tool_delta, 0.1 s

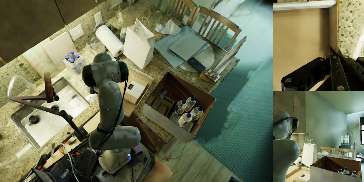R -271 1326 699, 2 100 -1, -83 2 56, 3. Camera 1489, 1 89 46, 100 -1 0

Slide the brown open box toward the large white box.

R498465498498500505497
